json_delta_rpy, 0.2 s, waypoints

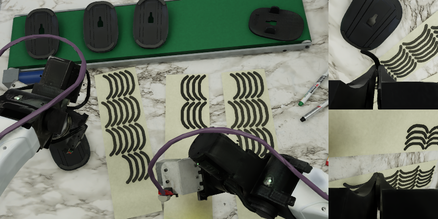R 205 -21 85, 33 46 -83, 90 12 42, 0. L 251 265 105, 27 28 -92, 88 -46 12, 5. Camera 4 0 852, 38 10 -92, 4 -99 -9

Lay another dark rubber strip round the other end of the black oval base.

{"right": {"position": {"x": 27.9, "y": -22.2, "z": 31.7}, "rotation": {"roll": 7.4, "pitch": 1.6, "yaw": -8.6}}, "left": {"position": {"x": 7.4, "y": 5.1, "z": 1.3}, "rotation": {"roll": -6.4, "pitch": -2.7, "yaw": 8.0}, "grip": 0.00}}
